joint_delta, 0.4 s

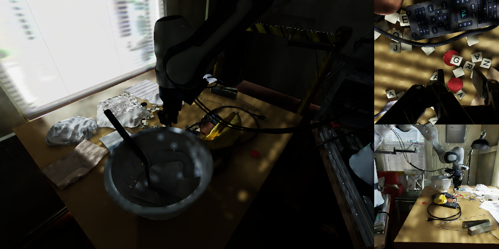R joints 11 37 -14 -103 14 140 0, 658 -14 85, 2 2 -100, 17 98 3, 42. Camera 479 472 530, 18 -73 -65, -97 -25 1

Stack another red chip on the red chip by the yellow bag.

R496659490699514445584499
